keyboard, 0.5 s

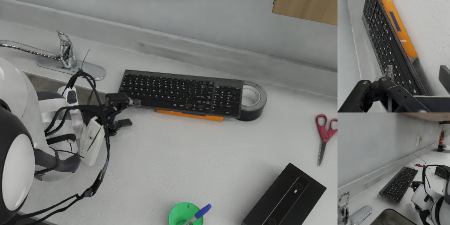R -99 744 549, 77 44 47, -36 90 -25, 66. Camera 808, 0 80 59, 100 0 0

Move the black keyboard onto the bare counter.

> f1
